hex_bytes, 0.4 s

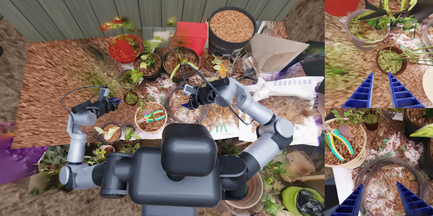R 115 939 368, -62 76 19, 29 0 96, 64. L -277 1025 406, 42 63 65, 89 -17 -42, 30. Camera 1157, 0 95 32, 100 0 0

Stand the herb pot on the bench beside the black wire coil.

7AB89878876C7E089860781D7D697B7EB7F87FBB61
